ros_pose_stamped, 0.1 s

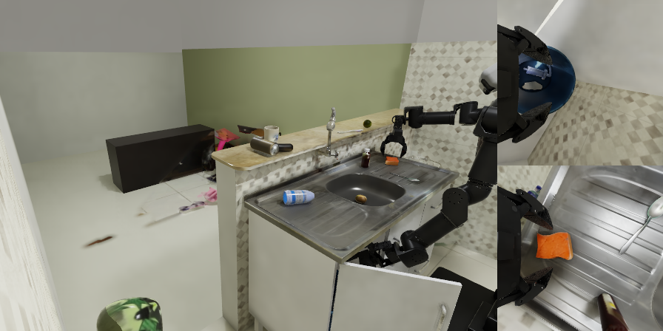R 579 -298 717, 1 0 -100, 89 46 1, 92. L 377 521 406, 70 36 -62, 54 -83 14, 92. Camera -187 1546 1346, 72 -60 -36, -64 -77 0
right_pose: {position: {x: 0.5795, y: -0.2977, z: 0.7174}, orientation: {x: 0.522, y: 0.853, z: 0.004, w: 0.002}}
right_gripper: {position: 0.0924}
left_pose: {position: {x: 0.3772, y: 0.5215, z: 0.4056}, orientation: {x: -0.853, y: -0.284, z: -0.433, w: 0.065}}
left_gripper: {position: 0.0924}

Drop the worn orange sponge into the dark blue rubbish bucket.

right_pose: {position: {x: 0.5751, y: -0.3010, z: 0.7005}, orientation: {x: 0.523, y: 0.852, z: -0.001, w: 0.000}}
left_pose: {position: {x: 0.3774, y: 0.5215, z: 0.4055}, orientation: {x: -0.853, y: -0.284, z: -0.432, w: 0.065}}
